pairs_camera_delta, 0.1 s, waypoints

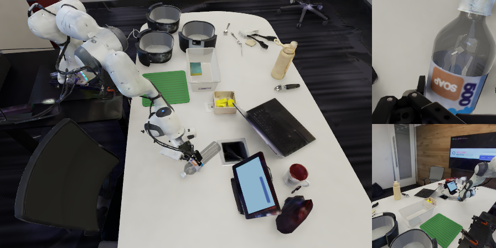R 43 196 1167, 41 73 55, -68 -15 72, 82. Camera 1120, 0 -55 -83

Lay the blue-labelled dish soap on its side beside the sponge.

position x=+10 y=-18 z=-20 rotation rx=+0.1 ry=-0.4 rz=+0.7 grip=+1
